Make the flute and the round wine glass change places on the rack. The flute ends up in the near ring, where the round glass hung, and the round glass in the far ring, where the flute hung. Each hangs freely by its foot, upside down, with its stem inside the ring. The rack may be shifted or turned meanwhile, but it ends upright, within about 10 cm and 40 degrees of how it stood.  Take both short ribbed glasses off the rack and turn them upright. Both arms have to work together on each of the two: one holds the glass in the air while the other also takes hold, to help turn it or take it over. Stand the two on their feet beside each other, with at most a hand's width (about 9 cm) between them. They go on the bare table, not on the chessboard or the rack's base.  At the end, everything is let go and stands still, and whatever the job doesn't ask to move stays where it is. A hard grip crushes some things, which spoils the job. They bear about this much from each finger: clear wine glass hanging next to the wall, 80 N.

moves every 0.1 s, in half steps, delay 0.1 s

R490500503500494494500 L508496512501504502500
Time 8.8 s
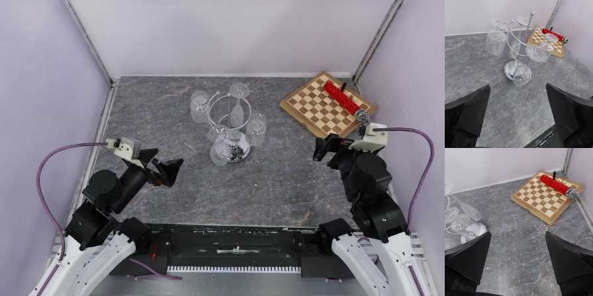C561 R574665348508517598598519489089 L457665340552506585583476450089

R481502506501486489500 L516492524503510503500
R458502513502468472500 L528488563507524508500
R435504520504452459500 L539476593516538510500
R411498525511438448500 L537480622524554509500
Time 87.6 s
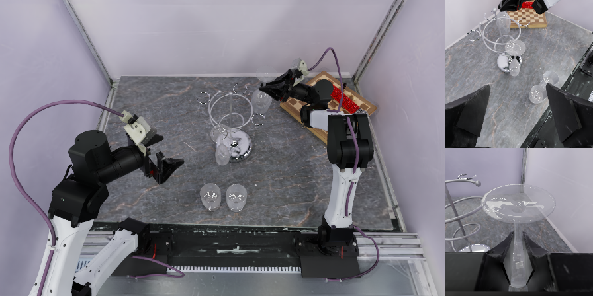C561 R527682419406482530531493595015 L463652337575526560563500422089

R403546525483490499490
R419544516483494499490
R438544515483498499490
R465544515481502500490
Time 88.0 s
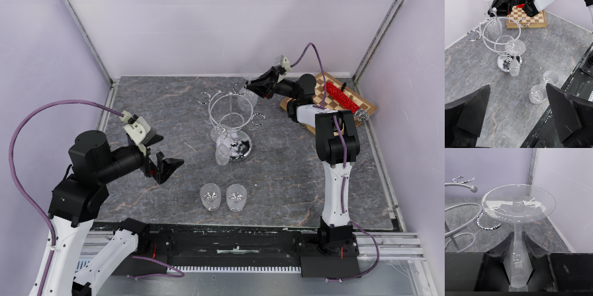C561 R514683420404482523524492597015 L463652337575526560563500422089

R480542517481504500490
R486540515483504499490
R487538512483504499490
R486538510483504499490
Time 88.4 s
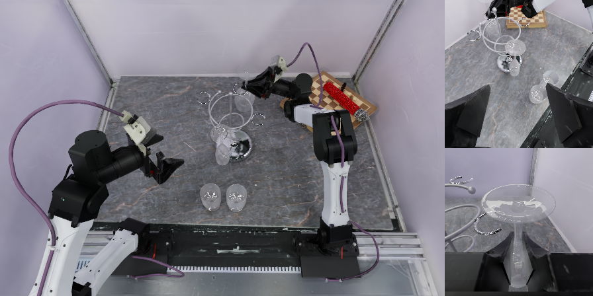C561 R514684421404482523525493597015 L463652337575526560563500422089

R486538510483504499490
R488536508485502498490
R489528505489500499490
R494514502
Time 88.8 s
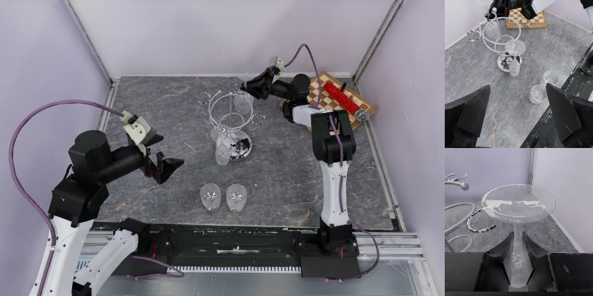C561 R512688422405484526526500597015 L463652337575526560563500422089

hold
R502490499
R501490498
R501490498
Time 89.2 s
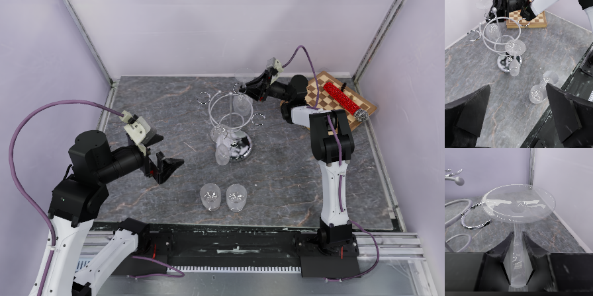C561 R512690422405485526526501596015 L463651337575526561563500422089

R501492498
R501492498
R501492498
R501492498
R501492498
R501492498
R501494498
R501494498
R499496498
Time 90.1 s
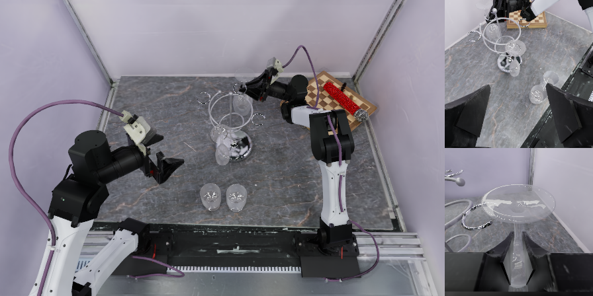C561 R512689422405484526526500596015 L463651337575526561563500422089

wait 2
R500496494
R500498487499500498490
R498498473
R494500460497502497490
R489500451
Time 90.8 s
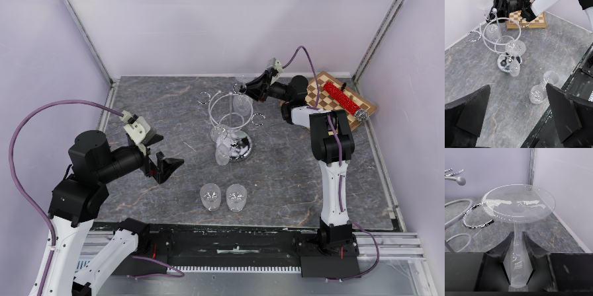C561 R512691420405486526526502596015 L463651337575526561563500422089

R482494449
R477494453
R478502456
R486508469
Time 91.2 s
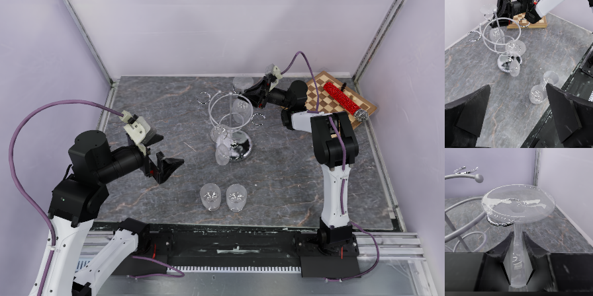C561 R509691413404487525525502597015 L463651337575526561563500422089

R494514479504504501490
R498510488504504501490
R500506492504504501490
R498506494
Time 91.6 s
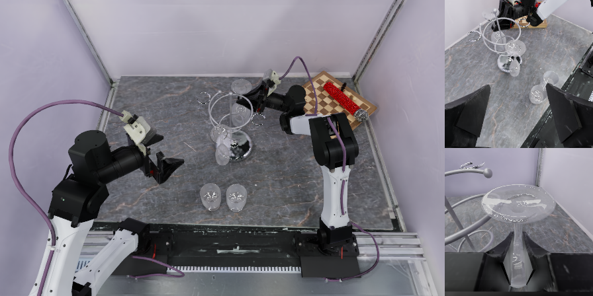C561 R509692411404486525525501597015 L463651337575526561563500422089

R498508494
R498508494
R498510494
R498510494
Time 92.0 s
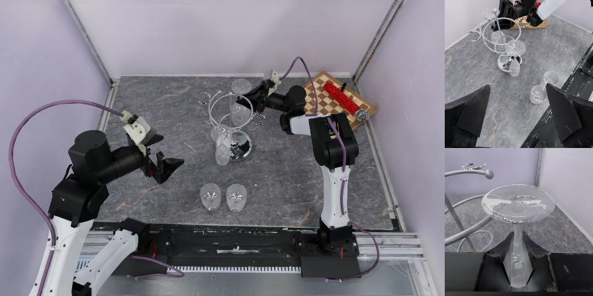C561 R509692411404486525526500597015 L463651337575526561563500422089

R498506494
R497502497
R499502496
hold
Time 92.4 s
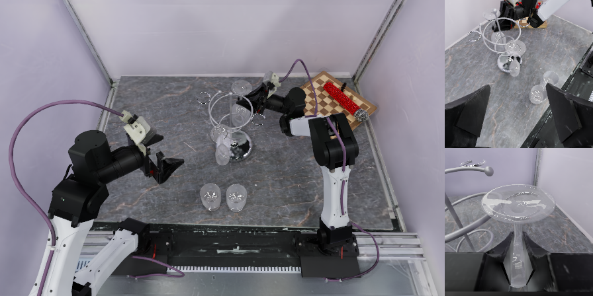C561 R509693411405485527527499596015 L463651337575526561563500422089

hold
hold
hold
hold
R500502500498500501519
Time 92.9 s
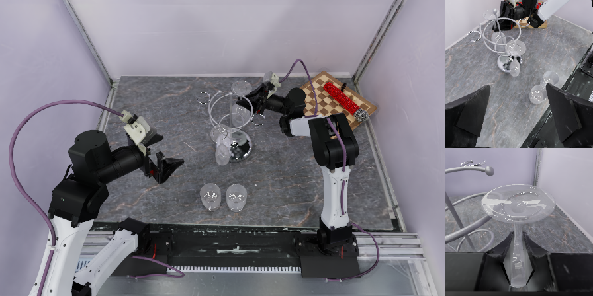C561 R509693410405486527527500596015 L463651337575526561563500422089

R500502500498500501519
R500502500498500501517
hold
hold
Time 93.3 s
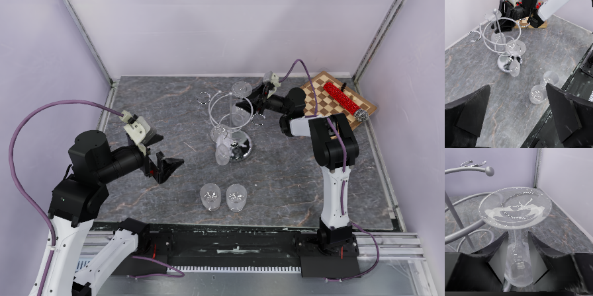C561 R509693410405486527527500596033 L463651337575526561563500422089

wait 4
R506500498
R513498496
R535496491
R555488487
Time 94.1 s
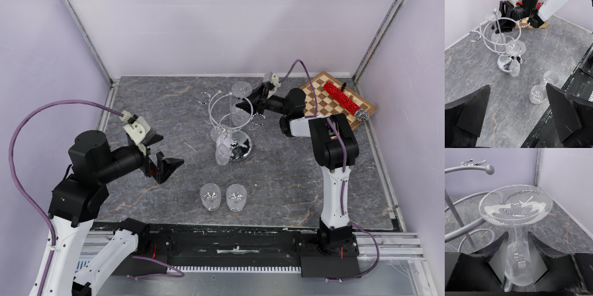C561 R509694409405486527527502596033 L463651337575526561563500422089

R587480478503502497500
R617472473505506496500
R632464466505516488500
R630458460503524482500
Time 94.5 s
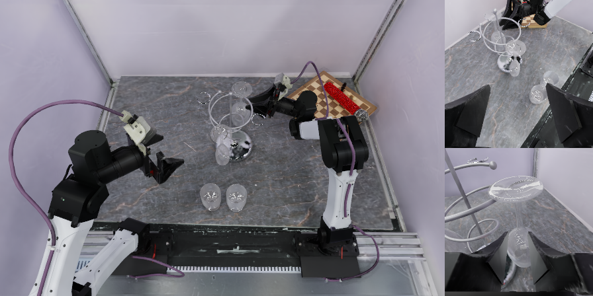C561 R523691406406488533532504595033 L463651337575526561563500422089

R598468466500522481500
R570484476499518482500
R539516492496510487500
R523544501489504491500
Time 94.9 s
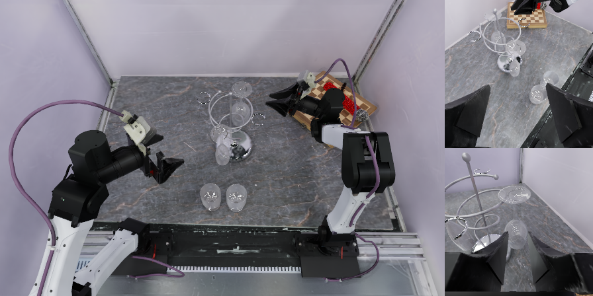C561 R535681400409492542542496591033 L463651337575526561563500422089

R516546505488502495500
R515534508493502496500
R515528508493502498500
R515528508495502497500
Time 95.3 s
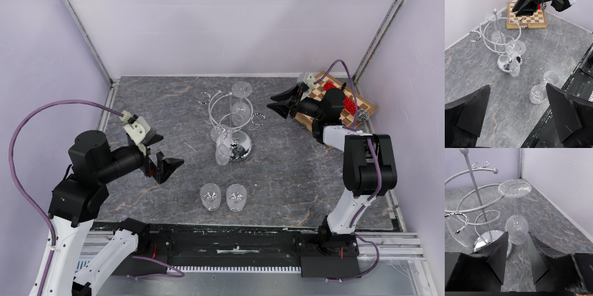C561 R536683400410495542542498591033 L463651337575526561563500422089

R512526507
R508524506
R502520501
R500510500
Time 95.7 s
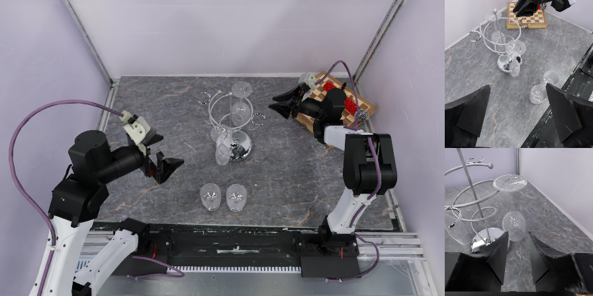C561 R538686402410496544544499590033 L463651337575526561563500422089

hold
R499496498
R499496498
hold
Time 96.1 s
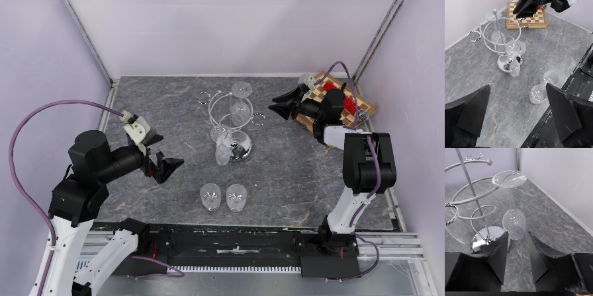C561 R537687401410497544544500590033 L463651337575526561563500422089

hold
hold
hold
hold
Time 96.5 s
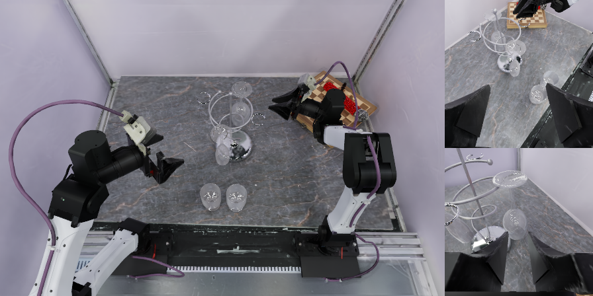C561 R537687401410497543543500590033 L463651337575526561563500422089

hold
hold
hold
hold
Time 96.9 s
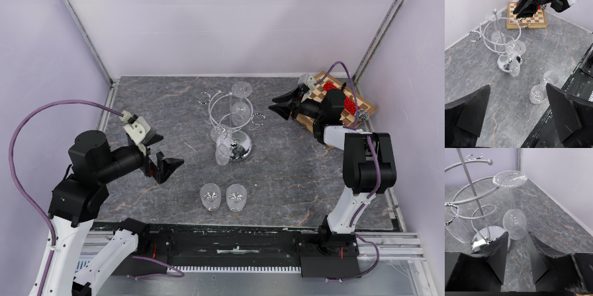C561 R537687401410497543543500590033 L463651337575526561563500422089

hold
hold
hold
hold
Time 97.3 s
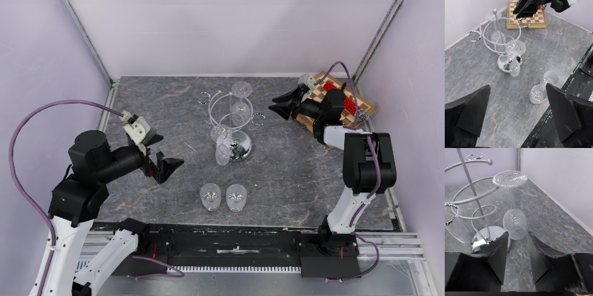C561 R537687401410497543543500590033 L463651337575526561563500422089

done
